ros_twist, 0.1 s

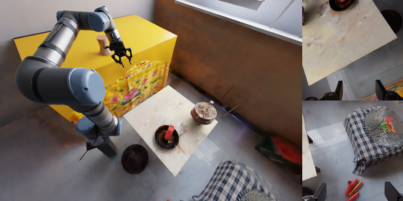R 370 -358 421, 46 2 -89, 1 -100 -2, 88. L 347 578 389, 26 -32 -91, -95 10 -30, 53. Camera 220 -105 858, 28 55 -79, 92 -38 6

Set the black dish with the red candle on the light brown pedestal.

right_twist: {linear: {x: 0.000, y: 0.000, z: 0.000}, angular: {x: 0.00, y: 0.00, z: 0.00}}
right_gripper: {position: 0.088}
left_twist: {linear: {x: 0.110, y: -0.236, z: -0.159}, angular: {x: -0.23, y: -0.42, z: -0.76}}
left_gripper: {position: 0.031}
